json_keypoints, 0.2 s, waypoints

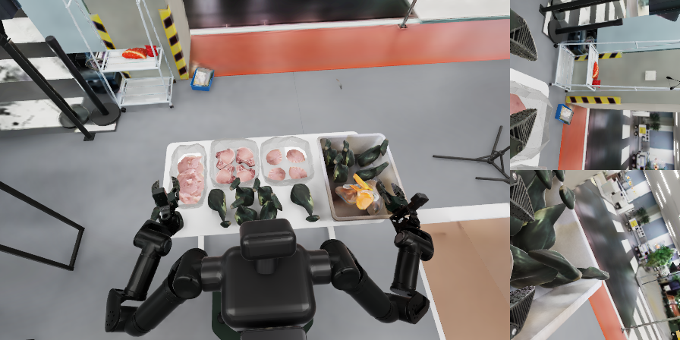R 419 -614 213, 96 -2 -26, -12 -92 -37, 72. L 455 422 282, 93 25 -27, 26 -97 -1, 57. Camera -132 31 1374, 49 -2 -87, -5 -100 -1
{"right": {"points": [303.5, -611.6, 244.2, 424.7, -571.4, 229.7, 413.8, -656.5, 196.0]}, "left": {"points": [342.9, 392.1, 314.4, 464.5, 385.0, 282.1, 444.6, 459.4, 282.7]}}

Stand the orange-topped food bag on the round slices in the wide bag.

{"right": {"points": [271.6, -616.7, 248.8, 383.9, -548.7, 228.5, 391.5, -661.2, 212.9]}, "left": {"points": [342.9, 392.0, 314.4, 464.7, 384.3, 282.1, 444.5, 459.8, 282.6]}}
